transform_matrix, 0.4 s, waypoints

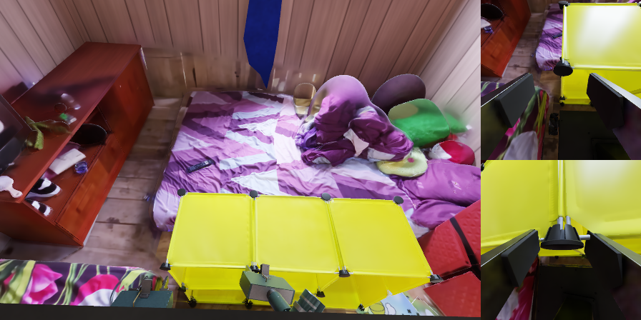R 348 -61 -1, 62 28 -74, -3 -93 -37, 48. L 292 266 57, 75 1 -66, 2 -100 0, 59. Base. Camera 108 -1 887, 66 0 -75, 2 -100 2
right matrix: 0.787 -0.026 0.616 0.348 -0.248 -0.928 0.278 -0.061 0.565 -0.372 -0.737 -0.001; gripper: 0.048
left matrix: 0.661 0.020 0.750 0.292 0.015 -1.000 0.014 0.266 0.750 0.002 -0.661 0.057; gripper: 0.059
base: 0.000 0.000 0.000

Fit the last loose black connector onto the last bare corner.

right matrix: 0.788 -0.026 0.615 0.344 -0.247 -0.929 0.277 -0.065 0.564 -0.370 -0.738 0.013; gripper: 0.046
left matrix: 0.656 0.010 0.755 0.292 0.009 -1.000 0.005 0.266 0.755 0.004 -0.656 0.057
base: 0.000 0.000 0.001
